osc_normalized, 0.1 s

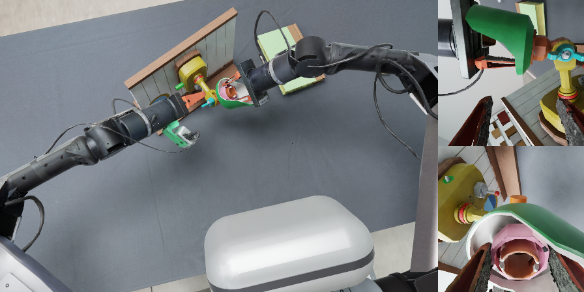R 502 -50 230, 15 65 -74, -90 -22 -38, 41. L 493 42 278, 38 -82 -43, 18 52 -83, 51. Camera 164 69 1029, 26 -7 -96, -25 -97 0

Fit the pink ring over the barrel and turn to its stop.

[0.003, -0.002, -0.001, 0.006, 0.069, -0.074, 0.50, 0.000, 0.000, 0.000, 0.000, 0.000, 0.000, -0.13]
